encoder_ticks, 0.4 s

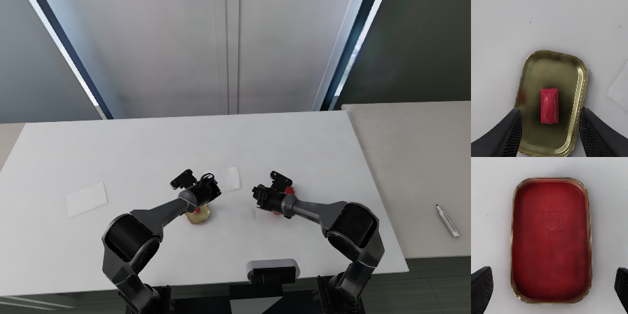R joints 47 104 -59 -33 50 107, 295 -135 61, 35 -28 -89, -61 -79 1, 100. L joints -42 100 -61 29 56 -101, 304 163 92, 29 30 -91, 68 -73 -2, 47. Camera -101 38 949, 56 -3 -83, -5 -100 0
2587,3226,1379,1668,2621,3261,100,1567,3186,1357,2376,2690,899,47

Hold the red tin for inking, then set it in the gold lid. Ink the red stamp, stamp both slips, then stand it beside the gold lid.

2589,3228,1377,1660,2630,3264,100,1566,3187,1355,2378,2692,897,46
